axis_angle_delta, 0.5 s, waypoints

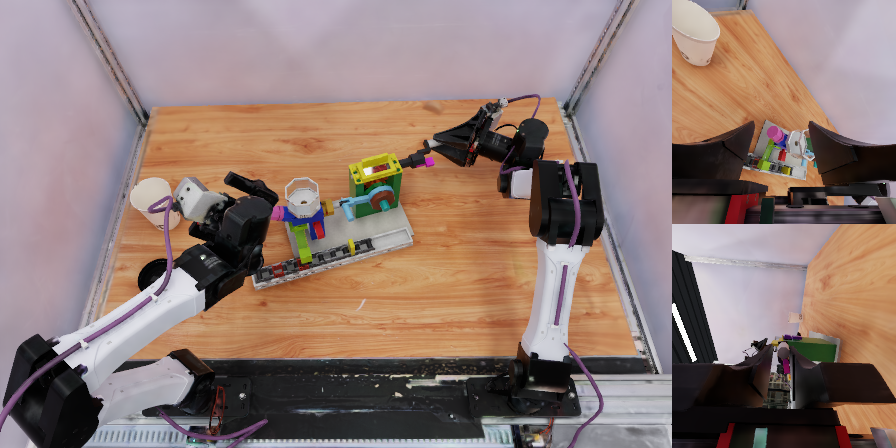R 512 -185 149, 44 90 4, 6 1 -100, 25. L 317 208 217, 90 32 -30, 44 -64 63, 85. Camera -179 3 955, 51 4 -86, 1 -100 -4

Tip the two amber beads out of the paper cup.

right rotation: 0.12 0.51 -0.85 0.1; gripper: 2.4
left position: 0.9 5.7 -1.8; rotation: 0.93 0.36 0.02 25.3; gripper: 8.6
